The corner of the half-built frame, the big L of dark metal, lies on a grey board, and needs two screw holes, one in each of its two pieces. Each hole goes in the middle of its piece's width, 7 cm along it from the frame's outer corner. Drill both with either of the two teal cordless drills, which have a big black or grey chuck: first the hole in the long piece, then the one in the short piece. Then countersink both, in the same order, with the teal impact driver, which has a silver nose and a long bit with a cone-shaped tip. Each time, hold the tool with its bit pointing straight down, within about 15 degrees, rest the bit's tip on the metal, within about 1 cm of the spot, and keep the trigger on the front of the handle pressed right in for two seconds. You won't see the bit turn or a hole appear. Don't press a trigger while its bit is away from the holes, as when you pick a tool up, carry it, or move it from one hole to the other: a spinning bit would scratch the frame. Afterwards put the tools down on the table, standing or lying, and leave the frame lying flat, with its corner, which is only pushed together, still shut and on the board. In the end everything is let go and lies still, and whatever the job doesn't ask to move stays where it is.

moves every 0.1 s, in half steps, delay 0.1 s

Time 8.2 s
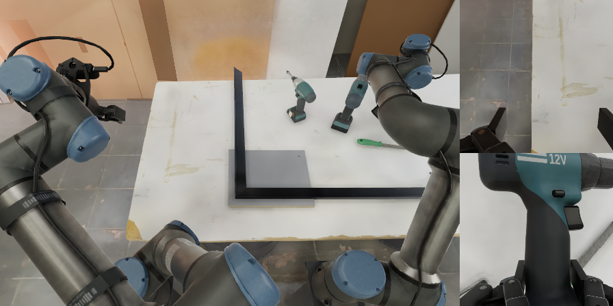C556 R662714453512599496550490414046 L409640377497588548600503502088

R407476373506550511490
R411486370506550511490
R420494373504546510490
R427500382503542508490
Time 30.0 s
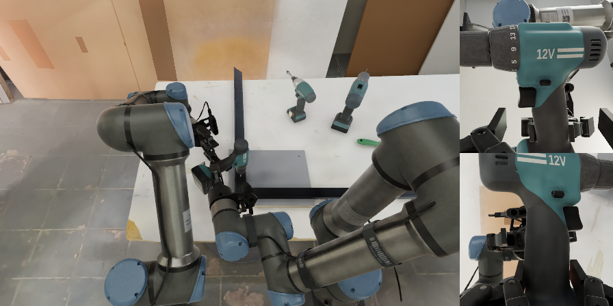C556 R482692371481534592512594468046 L486693382560482422488402514088

R498494500
R498494500
R498494500
R498494502
R498496502
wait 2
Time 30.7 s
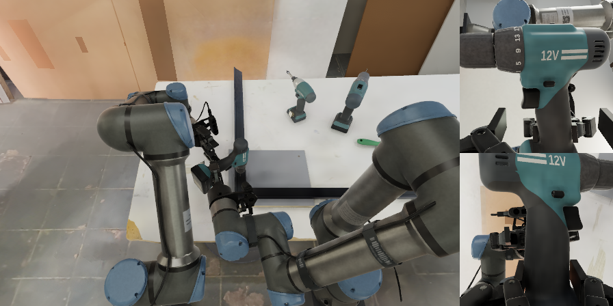C556 R481691371481534592511594468046 L486694383560482422488402514088

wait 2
L500498498502500502500
L499494492510502511500
L499488482521504521500
L499480478533504531500
L498474476543502540500
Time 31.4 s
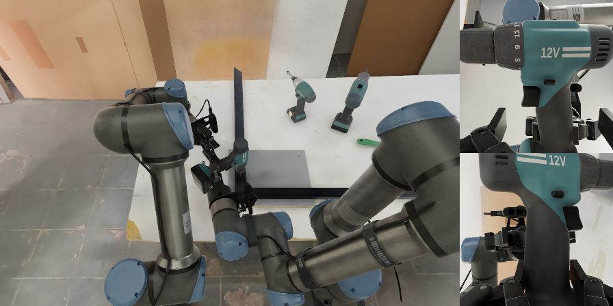C556 R481691371481534592511594468046 L486693381560494420497400506088

L499470480550496547500
L498464486555490552500
L495458495557482554500
L494448503559474552500
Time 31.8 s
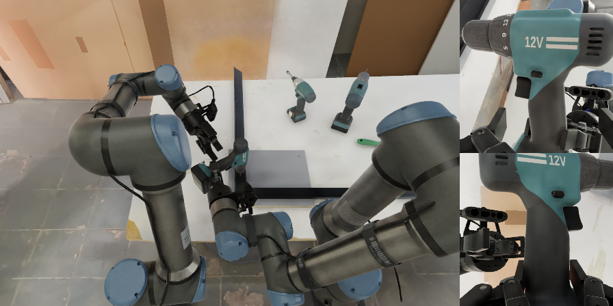C556 R481691371481534592511594468046 L486687378558536427527407475088

L495440507560468547500
L494430511559464539500
L494424511556462534500
L495424509550464525500
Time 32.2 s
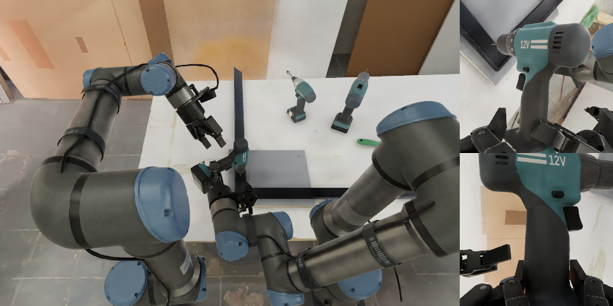C556 R481691371481534592511594468046 L485676380553575460559434454088

L497432507543468518500
L498444502532476511500
L498464500521484505500
L498484498509492503500
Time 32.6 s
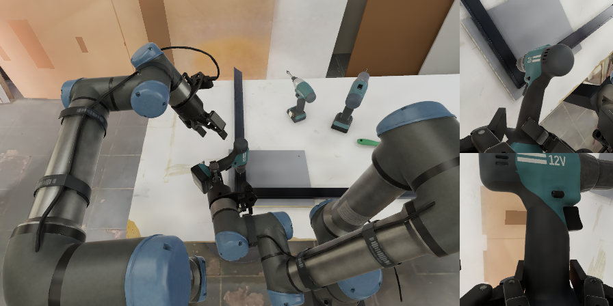C556 R481691371481534592511594468046 L485664381549587491574453452088

hold
hold
hold
hold
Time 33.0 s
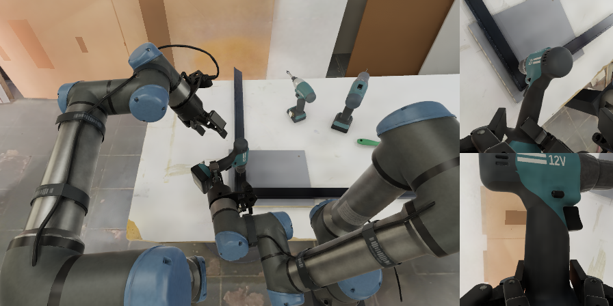C556 R481691371481534592511594468046 L484663381549587494575454453088

R503502504
R512506512499502492490
R525514529498506484490
R542520546494510475490
R554526560491512471490
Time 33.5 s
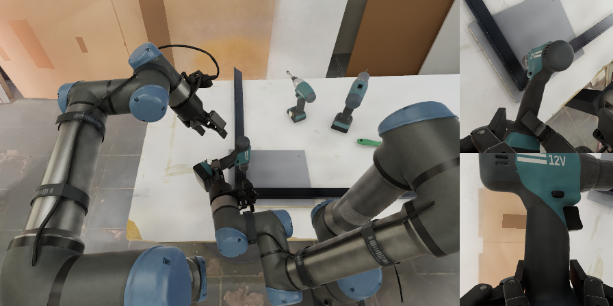C556 R484693374485535592516593467046 L484663381549587494575455453088

R570532570486514464490
R585538576483514458490
R600538582479516455490
R614542582475516453490
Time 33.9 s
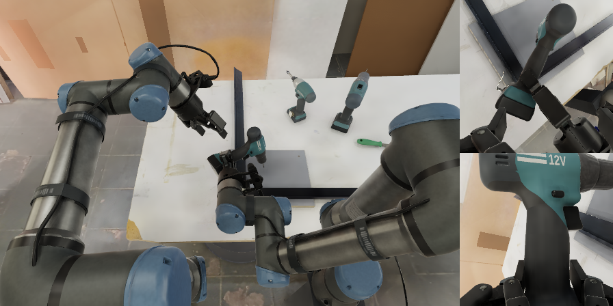C556 R497698387503545589534584457046 L484663381549587494575455453088

R626544580468516452490
R637546576462514453490
R646546568459512456490
R655546559453512459490
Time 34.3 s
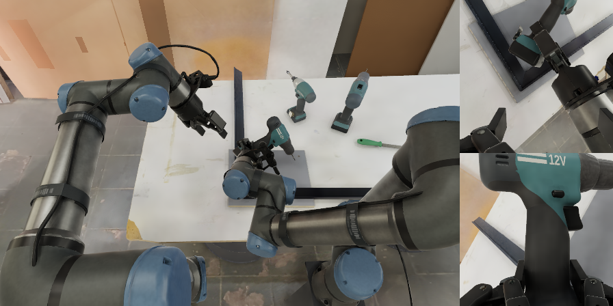C556 R521706402526557578551560438046 L484663381549587494575455453088

R661546548450510463490
R662544538449510470490
R662542525448508476490
R656538514447506482490
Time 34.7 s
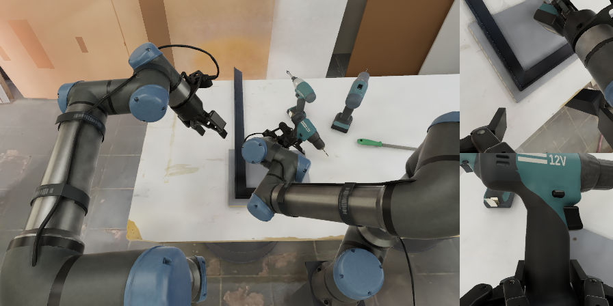C556 R550714411545570555556526421046 L484663381549587494575455453088

R652534503448504488490
R643532494450504494490
R634528487455502497490
R621524483458502502490
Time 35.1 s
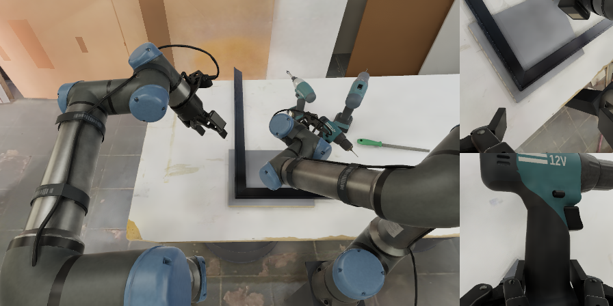C556 R578720412552580529555495417046 L484663381549587494575455453088

R608522479462500506490
R592518478467500507490
R578516478473500508490
R560510481479500507490
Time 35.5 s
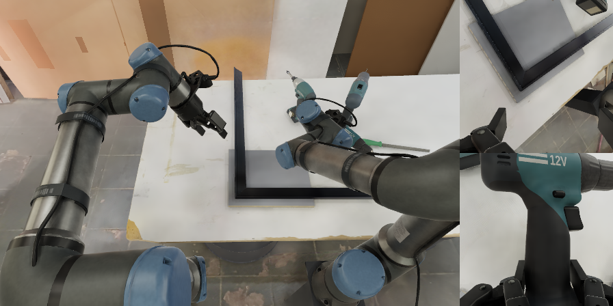C556 R597724408550586510555477420046 L484663381549587494575455453088

R544508483485500506490
R525504490490500504490
R509504495
hold
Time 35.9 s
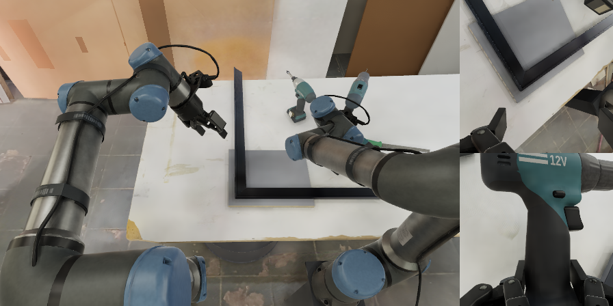C556 R605725406547588502556472422046 L484663381549587494575455453088

hold
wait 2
R498532500
R500584500502498500490
R500606500
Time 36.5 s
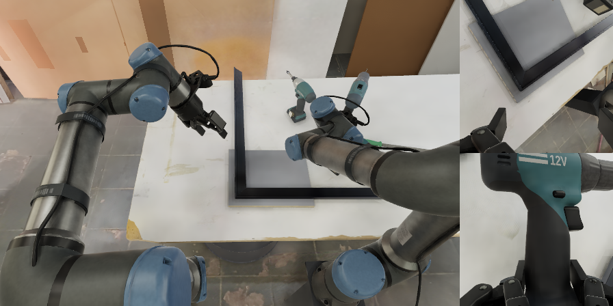C556 R605728406547588502556472422046 L484663381549587494575455453088

R502566498
R500518500
hold
hold
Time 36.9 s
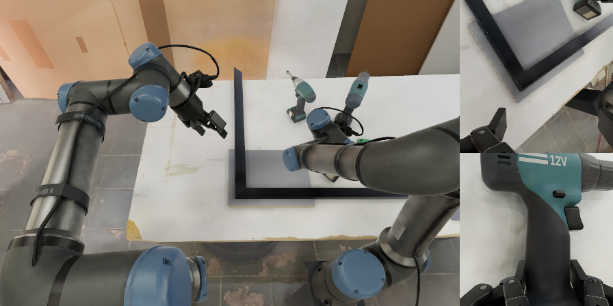C556 R605739406547588502556472422046 L484663381549587494575455453088

hold
R500498500502500500540
R500500500500500500540
R500500500500500500540
R500502500500500500534
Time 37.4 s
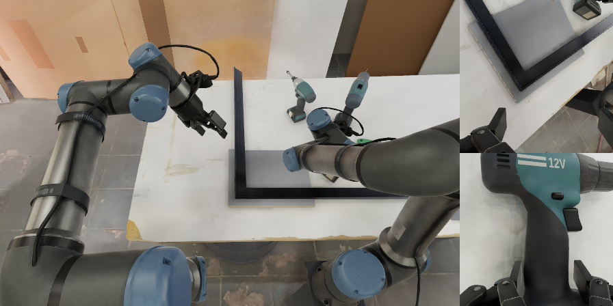C556 R605739406547588503556473422060 L484663381549587494575455453088

R500502498500500500520
R500502500500500500507
hold
hold
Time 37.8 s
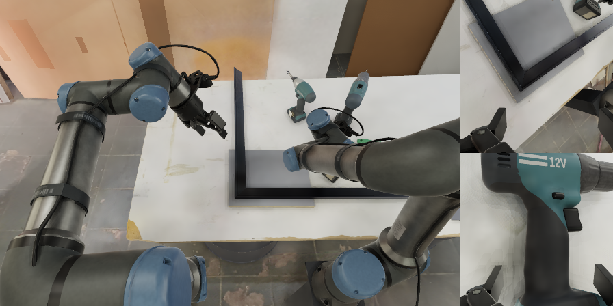C556 R605739406547588503556473422087 L484663381549587494575455453088

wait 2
R497488505
R492452511
R483404521
R479366521
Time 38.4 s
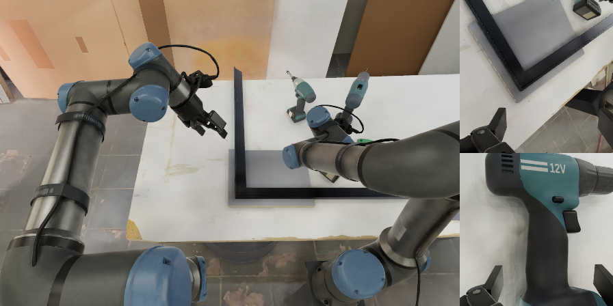C556 R604734407547588503556472422087 L484663381549587494575455453088

R480354515
R486366504
R491406497
R497454496
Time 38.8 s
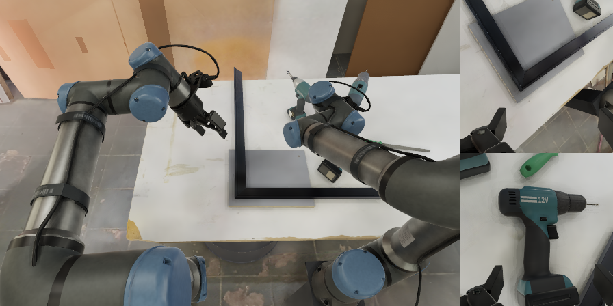C556 R601710409547588503557472422087 L484663381549587494575455453088

R500488498
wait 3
L502506500500502502500
L502518500501506506500
L504540499502510514500
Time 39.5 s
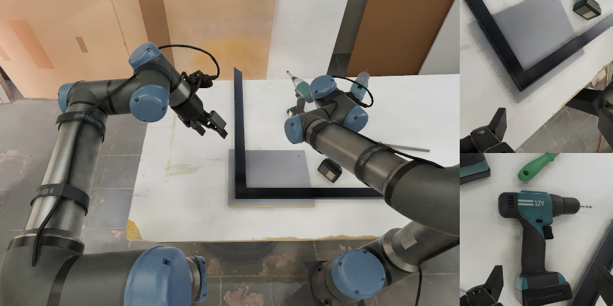C556 R601707409547588503557473422087 L485664381548587494575455452088

L506560497505514519500
L510578496506520527500
L512590496509524533500
L514600496512526539500
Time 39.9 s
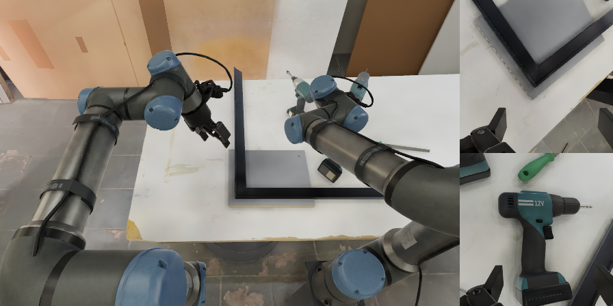C556 R601707409547588503557473422087 L486674380535593493575467443088

L516604496519528542500
L520604497523530543500
L524600498527530544500
L530594497531528546500
